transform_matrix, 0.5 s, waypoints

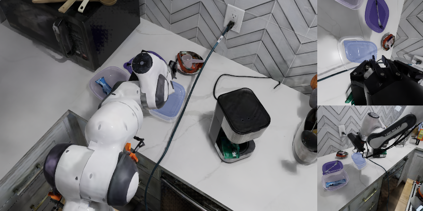R 607 69 152, 52 -7 -85, 85 -5 53, 34. Camera -156 -248 1237, 49 24 -84, 44 -90 0
matrix: 0.077 0.849 0.523 0.607 0.997 -0.049 -0.066 0.069 -0.030 0.526 -0.850 0.152; gripper: 0.034

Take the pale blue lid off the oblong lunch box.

matrix: 0.064 0.873 0.484 0.634 0.998 -0.048 -0.045 0.065 -0.016 0.486 -0.874 0.112
